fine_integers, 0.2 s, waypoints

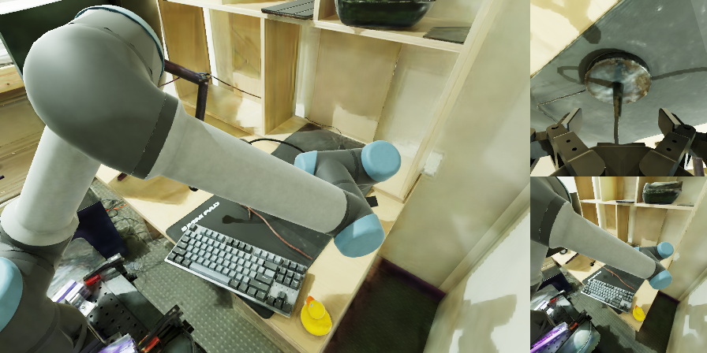R 680 -272 115, 37 43 -82, -76 65 -1, 85. Camera 106 -467 668, 61 45 -65, 60 -80 0
67969,-27172,11493,-10825,23246,3327,8457

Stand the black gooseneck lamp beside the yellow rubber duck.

68670,-26523,10598,-10823,23241,3339,7360
